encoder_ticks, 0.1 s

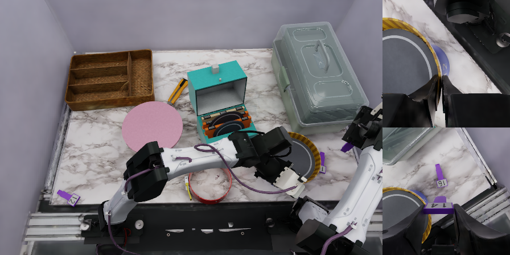R joints -36 57 74 -67 -1 -2, 183 -428 261, 53 -36 -77, -55 -84 1, 37. L joints -73 122 106 -35 29 55, 112 -230 136, -29 -67 -69, -72 62 -30, 3. Camera -156 38 956, 48 0 -88, -1 -100 -1
1640,2694,2889,1285,2035,2028,37,1219,3434,3253,1653,2374,2669,3

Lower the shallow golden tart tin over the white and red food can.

1640,2694,2889,1285,2035,2028,0,1219,3436,3254,1648,2378,2672,0
